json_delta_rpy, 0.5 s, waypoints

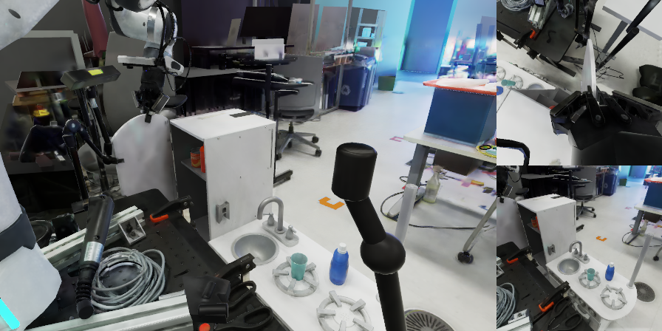R 372 499 417, -37 -21 -90, -53 85 2, 11. Camera 126 -460 677, 51 75 -42, 83 -56 0

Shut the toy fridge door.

{"arm": {"position": {"x": 28.3, "y": -26.3, "z": -6.0}, "rotation": {"roll": -0.7, "pitch": -1.0, "yaw": 20.7}, "grip": 0.00}}
